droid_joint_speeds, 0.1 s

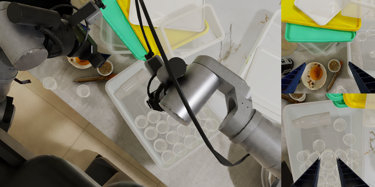R joints -91 -27 73 -95 -79 76 -70, 339 79 120, 9 25 -96, 93 -36 0, 40. L joints -3 38 27 -139 52 102 87, 340 326 166, 55 -13 -82, -25 -97 -2, 103. Camera 173 41 821, 18 14 -97, 61 -80 0

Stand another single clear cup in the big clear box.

[-0.03, 0.12, 0.00, 0.15, 0.00, -0.01, 0.00, 0.65, 0.00, 0.00, 0.00, 0.00, 0.00, 0.00, 0.00, 0.00]
